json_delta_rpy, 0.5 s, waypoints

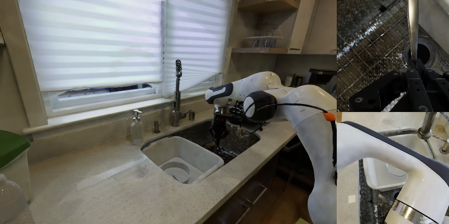R 604 -285 -38, -28 32 -90, 58 81 11, 8. Camera 37 447 473, 79 -51 -34, -54 -84 2

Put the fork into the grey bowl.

{"arm": {"position": {"x": 34.6, "y": 122.5, "z": 42.5}, "rotation": {"roll": -2.6, "pitch": -13.3, "yaw": 9.6}, "grip": 0.00}}
